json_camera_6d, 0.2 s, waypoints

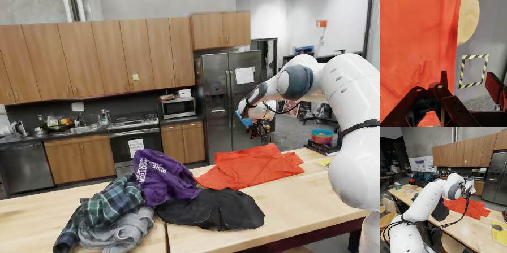R 363 52 1231, -3 75 66, -27 -65 71, 53. Camera 576, -10 -96 -26
{"arm": {"position": [0.363, 0.052, 1.231], "rotation": [-0.963, 0.157, -0.218, -0.267, -0.647, 0.714], "gripper": 0.053}}

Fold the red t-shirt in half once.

{"arm": {"position": [0.366, 0.050, 1.217], "rotation": [-0.961, 0.161, -0.223, -0.274, -0.631, 0.726], "gripper": 0.053}}
